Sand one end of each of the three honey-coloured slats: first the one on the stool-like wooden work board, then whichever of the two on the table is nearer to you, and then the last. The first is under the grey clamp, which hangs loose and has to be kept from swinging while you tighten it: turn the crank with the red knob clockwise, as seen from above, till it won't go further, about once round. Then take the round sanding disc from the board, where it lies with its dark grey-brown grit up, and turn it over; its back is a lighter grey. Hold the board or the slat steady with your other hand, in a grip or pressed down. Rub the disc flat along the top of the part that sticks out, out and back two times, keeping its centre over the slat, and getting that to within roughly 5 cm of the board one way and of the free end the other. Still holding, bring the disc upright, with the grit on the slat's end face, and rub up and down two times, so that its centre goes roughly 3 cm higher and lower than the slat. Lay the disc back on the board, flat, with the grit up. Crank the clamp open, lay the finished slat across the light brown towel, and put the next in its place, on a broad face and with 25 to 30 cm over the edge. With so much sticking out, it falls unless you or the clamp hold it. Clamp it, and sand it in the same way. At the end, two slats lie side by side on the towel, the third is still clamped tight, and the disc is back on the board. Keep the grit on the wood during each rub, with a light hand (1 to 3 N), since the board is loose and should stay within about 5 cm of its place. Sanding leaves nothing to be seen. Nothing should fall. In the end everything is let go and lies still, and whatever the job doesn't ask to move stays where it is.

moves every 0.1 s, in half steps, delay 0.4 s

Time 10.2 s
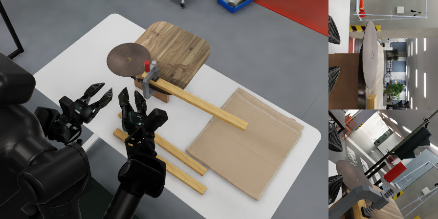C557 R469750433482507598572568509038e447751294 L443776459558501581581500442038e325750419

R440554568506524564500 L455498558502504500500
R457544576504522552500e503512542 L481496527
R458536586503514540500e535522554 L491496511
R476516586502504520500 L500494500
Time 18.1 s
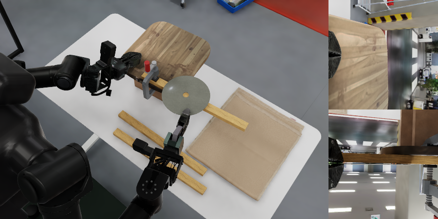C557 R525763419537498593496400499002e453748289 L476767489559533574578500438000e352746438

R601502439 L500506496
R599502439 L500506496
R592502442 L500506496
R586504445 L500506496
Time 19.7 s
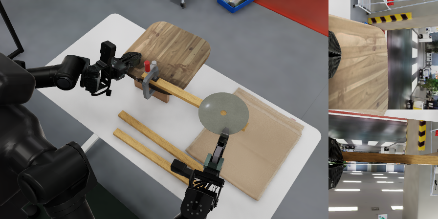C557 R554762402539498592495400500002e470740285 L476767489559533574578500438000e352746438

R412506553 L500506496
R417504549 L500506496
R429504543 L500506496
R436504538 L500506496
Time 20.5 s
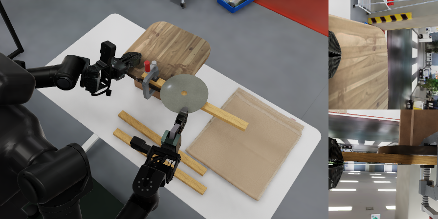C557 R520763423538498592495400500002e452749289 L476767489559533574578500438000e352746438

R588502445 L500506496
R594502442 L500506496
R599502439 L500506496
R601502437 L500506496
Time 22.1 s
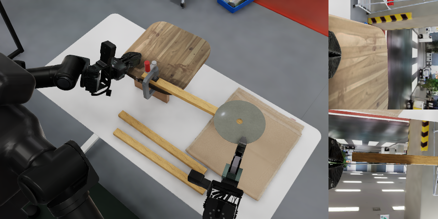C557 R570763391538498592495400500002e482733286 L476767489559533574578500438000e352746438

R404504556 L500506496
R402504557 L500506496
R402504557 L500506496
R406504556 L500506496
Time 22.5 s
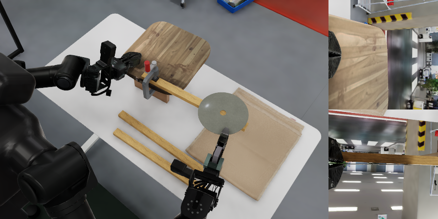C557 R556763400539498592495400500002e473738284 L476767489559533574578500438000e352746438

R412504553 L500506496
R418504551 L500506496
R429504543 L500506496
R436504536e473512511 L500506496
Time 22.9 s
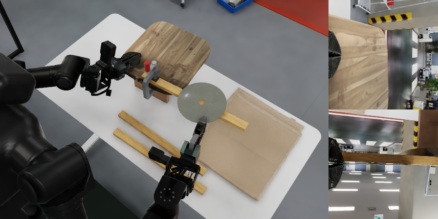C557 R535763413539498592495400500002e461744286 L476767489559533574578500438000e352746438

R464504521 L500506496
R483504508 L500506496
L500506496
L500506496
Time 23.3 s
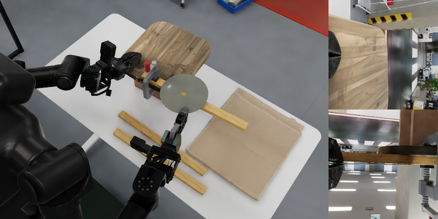C557 R520763423538498592495400500002e453748289 L476767489559533574578500438000e352746438

R502504500 L500506496
R502504500 L500506496
L500506496
L500506496
L500506496
L500506496
L500506496
L500506496
L500506496
R517490488500500502499 L500506496
R533480478503500506499 L500506496
R567476455 L500506496
R590478442504500501499 L500506496
R608486432 L500506496
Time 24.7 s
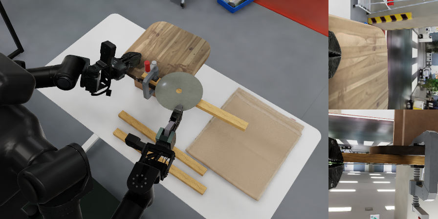C557 R517763424538499592496400500002e452749289 L476767489559533574578500438000e352746438

R608488432 L500506496
R612488432 L500506496
R612488432 L500506496
R612488432 L500506496
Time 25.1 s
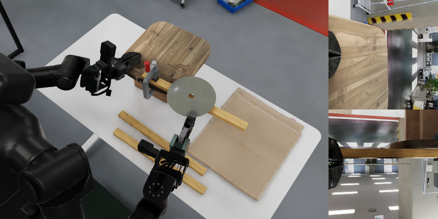C557 R531761415538498593500400498002e459745285 L476767489559533574578500438000e352746438

R612488432 L500506496
R611490434505502507499 L500506496
R607494434508504517499 L500506496
R567504459519504536499 L500506496
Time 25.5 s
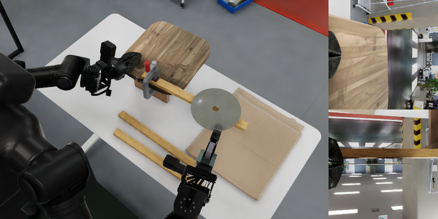C557 R552761401538498593500400498002e471738283 L476767489559533574578500438000e352746438

R532512480527506553499 L500506496
R505520495528506559499 L500506496
R502518498530506559499 L500506496
R496516500531504557499 L500506496
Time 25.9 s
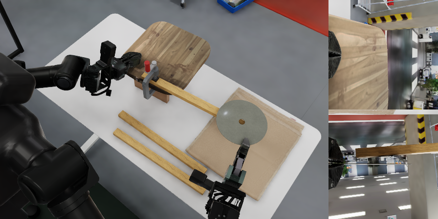C557 R573761388540498592511401493002e483732286 L476767489559533574578500438000e352746438

R492518503532506559499 L500506496
R487520508533506558499 L500506496
R481522510533504556499 L500506496
R479526513533504556499 L500506496
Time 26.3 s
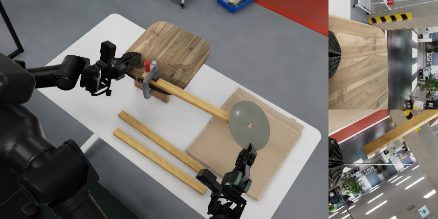C557 R575765386545498589550418474002e482736291 L476767489559533574578500438000e352746438

R478526515535506556499 L500506496
R474540517535506554499 L500506496
R474550517533504550499 L500506496
R482550514520504530499 L500506496
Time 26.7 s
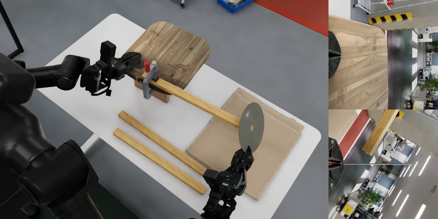C557 R574771387549499587577454455002e476741293 L476767489559533574578500438000e352746438

R491544509509502511499 L500506496
R499522506 L500506496
R504502501 L500506496
R504488501 L500506496
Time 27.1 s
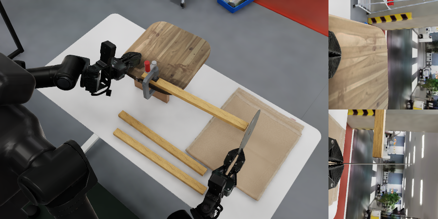C557 R569781389553499585585496447002e469747296 L476767489559533574578500438000e352746438

R504490500 L500506496
R504490500 L500506496
R504490500 L500506496
R504492500 L500506496
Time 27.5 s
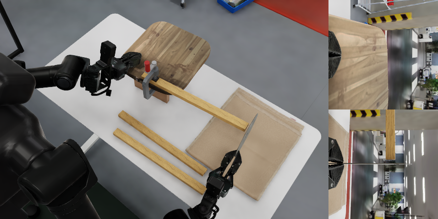C557 R568787390553499585585500447002e468749300 L476767489559533574578500438000e352746438

R504492500 L500506496
R502494500 L500506496
L500506496
L500506496
L500506496
L500506496
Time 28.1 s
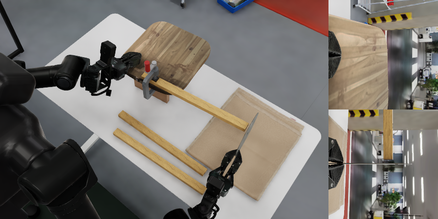C557 R568786391553498585585500447002e468749300 L476767489559533574578500438000e352746438

L500506496
L500506496
R496500502 L500506496
R491500505 L500506496
R489500507 L500506496
R489502507 L500506496
R489504507 L500506496
R491506505 L500506496
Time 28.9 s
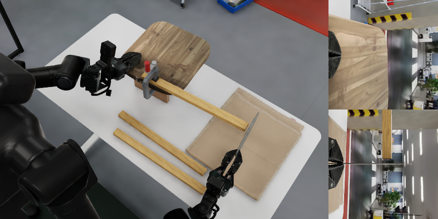C557 R568785390554498584584500446002e468749300 L476767489559533574578500438000e352746438

R493490505 L500506496
R493474505 L500506496
R496450500 L500506496
R498438500 L500506496
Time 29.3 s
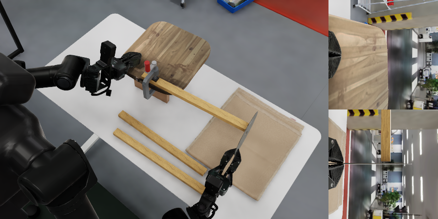C557 R567785391554498584584500446002e467749299 L476767489559533574578500438000e352746438

R496434499 L500506496
R496434499 L500506496
R496442499 L500506496
R496448500 L500506496
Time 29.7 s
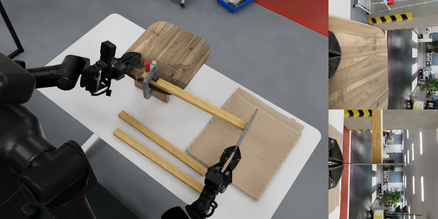C557 R566779392554498584584500446002e466747294 L476767489559533574578500438000e352746438

R496492500 L500506496
R498528502 L500506496
R498558502 L500506496
R497566504 L500506496
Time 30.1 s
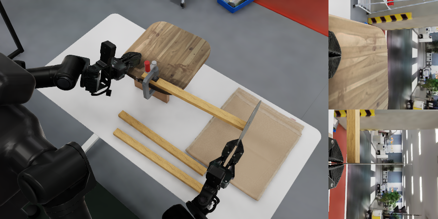C557 R566767391554498584584500446002e466743287 L476767489559533574578500438000e352746438

R499568504 L500506496
R499568506 L500506496
R499560506 L500506496
R499554506 L500506496
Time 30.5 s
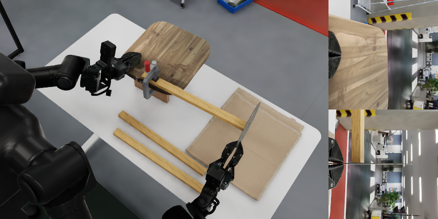C557 R566771391554498584584499446002e466745290 L476767489559533574578500438000e352746438

R499512506 L500506496
R497474504 L500506496
R496442502 L500506496
R496436500 L500506496
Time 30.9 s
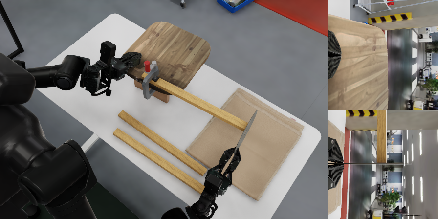C557 R566784391554498584584500446002e466749297 L476767489559533574578500438000e352746438

R496434500 L500506496
R496434499 L500506496
R496442499 L500506496
R496450500 L500506496
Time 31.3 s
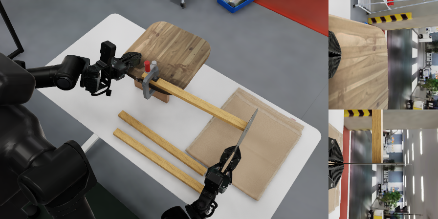C557 R566778392554498584584500446002e465748295 L476767489559533574578500438000e352746438

R496492500 L500506496
R498526502 L500506496
R498558502 L500506496
R497566504 L500506496
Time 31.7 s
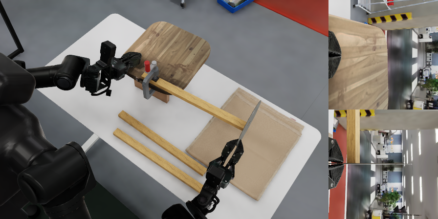C557 R566767391554498584584500446002e465744288 L476767489559533574578500438000e352746438

R497570504 L500506496
R499568506 L500506496
R499560506 L500506496
R499552506 L500506496
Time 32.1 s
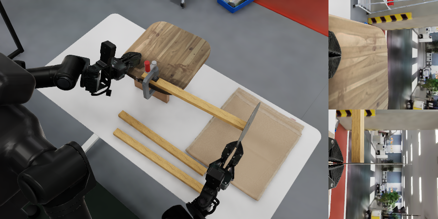C557 R566770391554498584584499446002e465745289 L476767489559533574578500438000e352746438

R499530506 L500506496
R499512506 L500506496
R497500506 L500506496
R495502505 L500506496
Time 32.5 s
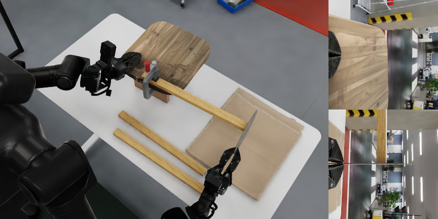C557 R566784391554498584584500446002e465749298 L476767489559533574578500438000e352746438

R495502505 L500506496
R495502505 L500506496
R497502504 L500506496
L500506496
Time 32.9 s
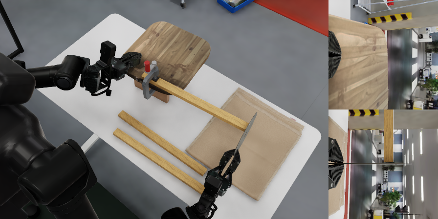C557 R566786391554498584584500446002e465750301 L476767489559533574578500438000e352746438

L500506496
L500506496
L500506496
L500506496
L500506496
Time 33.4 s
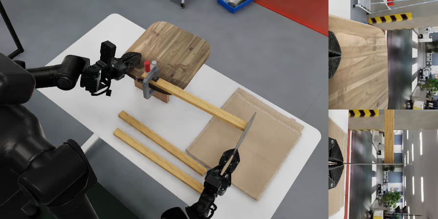C557 R566786392554498584584500446002e465750301 L476767489559533574578500438000e352746438

R498500500 L500506496
R496500502 L500506496
L500506496
L500506496
L500506496
L500506496
L500506496
L500506496
L500506496
L500506496
L500506496
L500506496
L500506496
L500506496
L500506496
R500482500 L500506496
R500462498 L500506496
R502440498 L500506496
R504428498 L500506496
R504424498 L500506496
R501424496 L500506496
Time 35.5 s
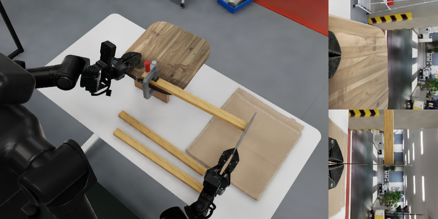C557 R565785392554499584584501446002e465750300 L476767489559533574578500438000e352746438

R502430498 L500506496
R502440498 L500506498
R502480500 L500506498
R502518500 L500506498
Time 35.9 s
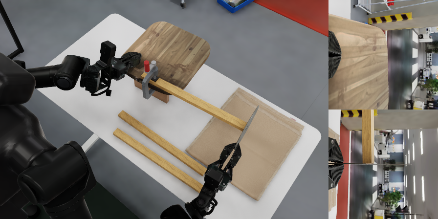C557 R565773392554499584584501446002e464747292 L476767489559533574578500438000e352746438

R502550500 L500506498
R502566500 L500506498
R502570502 L500506498
R504570501 L500506498
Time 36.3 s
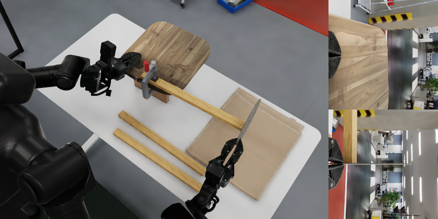C557 R565766391554497584584500446002e464745288 L476767489559533574578500438000e352746438

R504564501 L500506498
R502558500 L500506498
R502514500 L500506498
R502476500 L500506498
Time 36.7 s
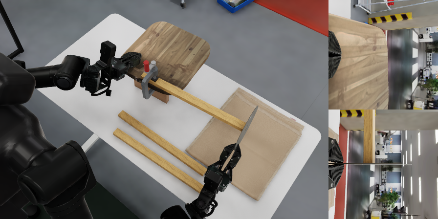C557 R565777392554497584584500446002e464748295 L476767489559533574578500438000e352746438

R503444496 L500506498
R505428495 L500506498
R503424496 L500506498
R503426496 L498506498
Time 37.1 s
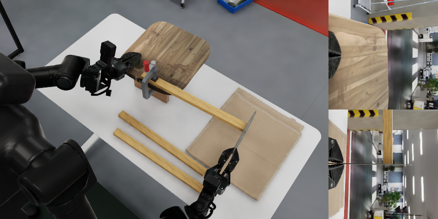C557 R565785392554498584584501446002e464751301 L476767489559533574578500438000e352746438

R503434496 L498506498
R502440498 L500506498
R502480498 L498506498
R504518500 L498506498
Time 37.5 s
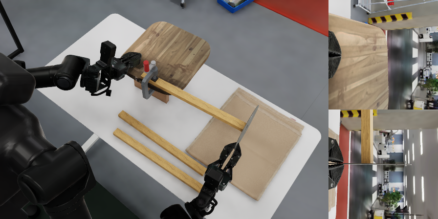C557 R565773392554499584584501446002e463747292 L476767489559533574578500438000e352746438

R504550500 L498506498
R504566500 L498506498
R504570500 L500506498
R504570501 L500506498
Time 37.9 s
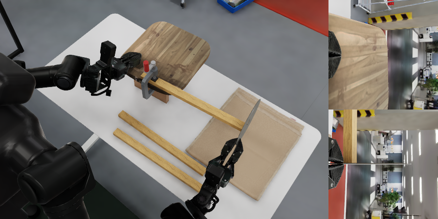C557 R565766391554498584584500446002e463746289 L476767489559533574578500438000e352746438

R504562501 L498506498
R504556500 L498506498
R504532500 L500506498
R502514500 L500506498
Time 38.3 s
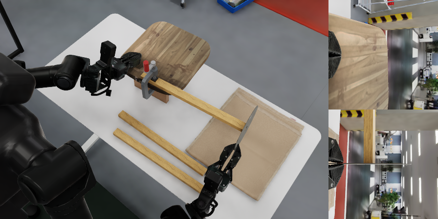C557 R565778392553497585585499447002e463749296 L476767489559533574578500438000e352746438

L498506498
R504500498 L498506498
R504500498 L500506498
R504500498 L500506498
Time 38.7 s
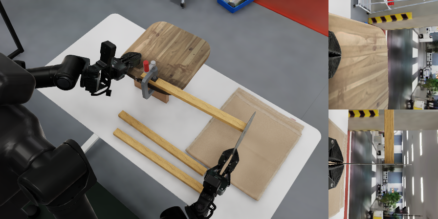C557 R565786392553498584585500447002e464751302 L476767489559533574578500438000e352746438

L498506498
L498506498
L498506498
L500506498
L500506498
L498506498
L498506498
R499498492498500496499 L498506498
R499498488497498494499 L500506498
R497498490 L500506498
R496500499 L498506498
R496486500 L498506498
R496472500 L498506498
R496456500 L500506498
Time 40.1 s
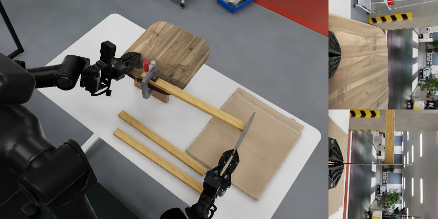C557 R565786391553498585585498447002e464751302 L476767489559533574578500438000e352746438

R496448500 L500506498
R496444499 L498506498
R496442499 L498506498
R496444500 L500506498
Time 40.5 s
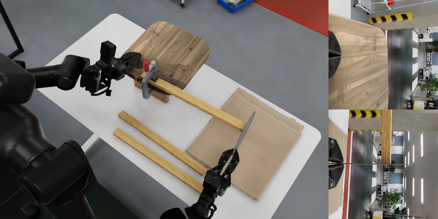C557 R565784391553498585585498447002e463750300 L476767489559533574578500438000e352746438

R498446500 L500506498
R498452500 L498506498
R498456500 L498506498
R498488500 L500506498
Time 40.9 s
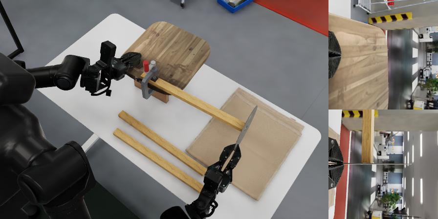C557 R565773390553498585585498447002e462748292 L476767489559533574578500438000e352746438

R498514500 L500506498
R498540500 L498506498
R498548502 L498506498
R498554502 L500506498
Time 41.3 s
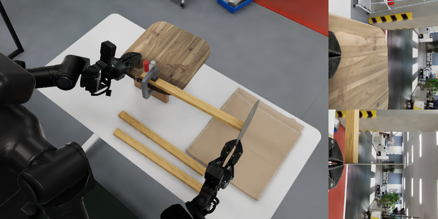C557 R565765390553498585585497447002e462746288 L476767489559533574578500438000e352746438

R499554504 L500506498
R499554504 L498506498
R499552504 L498506498
R497546504 L500506498
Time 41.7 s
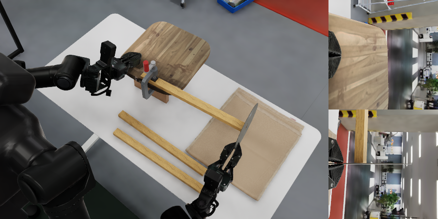C557 R565772390553497585585497447002e462748292 L476767489559533574578500438000e352746438

R497542504 L500506498
R497510504 L498506498
R496484502 L498506498
R496460500 L500506498
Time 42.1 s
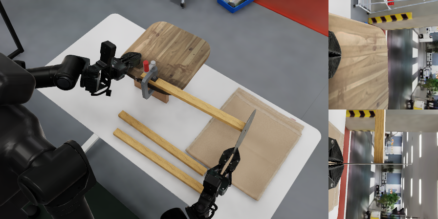C557 R565782390553497585585497447002e463750298 L476767489559533574578500438000e352746438

R498448500 L500506498
R496444500 L498506498
R496442500 L498506498
R496444500 L500506498
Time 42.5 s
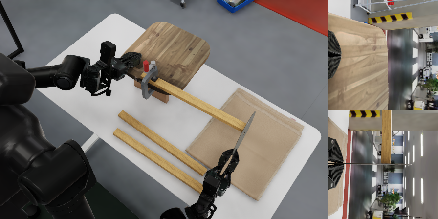C557 R565784391553498585585498447002e463751300 L476767489559533574578500438000e352746438

R496444500 L500506498
R496452500 L498506498
R498456500 L498506498
R498488500e505492489 L500506498
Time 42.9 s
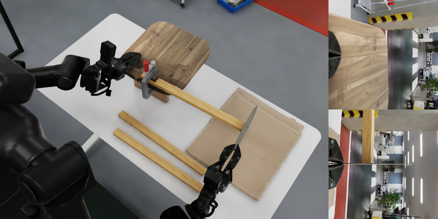C557 R565773390553498585585498447002e461748293 L476767489559533574578500438000e352746438

R498514500e504500503 L500506498
R498544500 L498506498
R498548502 L498506498
R498554502 L500506498
